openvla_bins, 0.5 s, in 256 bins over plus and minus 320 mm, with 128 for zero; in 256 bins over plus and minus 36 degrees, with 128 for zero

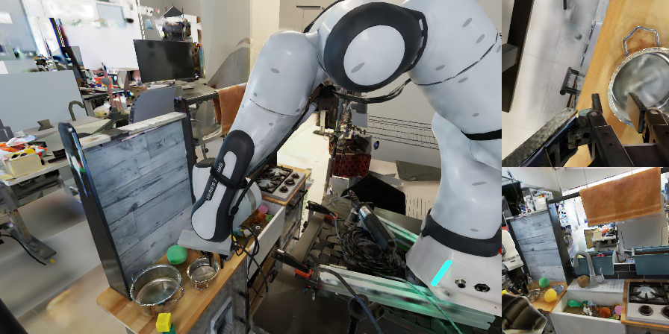R -103 293 767, 0 89 45, -98 -9 19, 28. Camera 669, 0 -90 -44

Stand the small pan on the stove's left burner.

126 133 131 127 128 129 85
